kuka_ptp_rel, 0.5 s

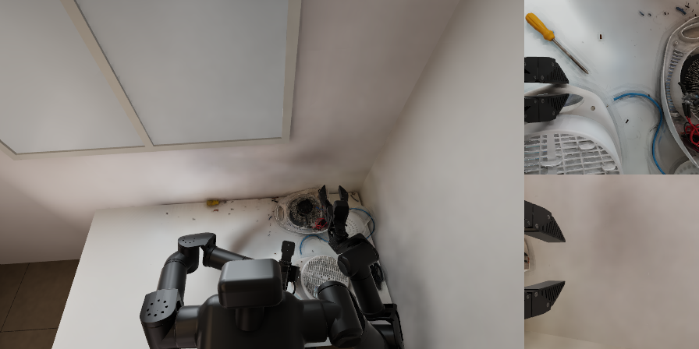R joints 17 -31 -20 -145 -51 43 -29, 502 -353 251, 97 -11 -23, -12 -99 0, 59. L joints -61 9 -100 -120 126 -5 90, 224 -161 44, 24 -19 -95, -32 -94 10, 15. Camera -85 -43 1251, 56 -2 -83, -6 -100 -2

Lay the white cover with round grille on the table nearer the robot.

R: GRIP(59.0)
L: PTP_REL {A1 -3.09, A2 -0.85, A3 -2.45, A4 0.07, A5 2.27, A6 -2.53, A7 -1.60}
L: GRIP(25.4)
